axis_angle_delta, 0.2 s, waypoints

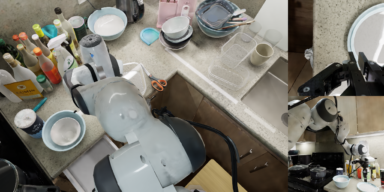R 640 -180 113, -1 0 -100, 100 10 -1, 14. Camera 173 30 1000, 34 -32 -88, -68 -73 0

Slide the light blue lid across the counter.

position: 0.1 0.0 -0.9; rotation: -0.48 -0.88 0.03 0.5; gripper: 3.4
